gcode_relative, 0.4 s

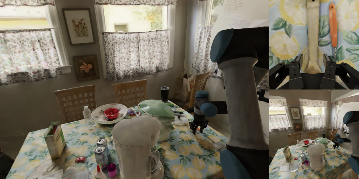R 395 -345 41, 0 1 -100, -58 -82 -1, 46. Camera 156 522 693, 64 -68 -36, -74 -67 -6

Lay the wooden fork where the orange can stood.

G91 G1 X0.4 Y-0.1 Z-16.6 A0.2 B0.0 C-0.9 S46.0
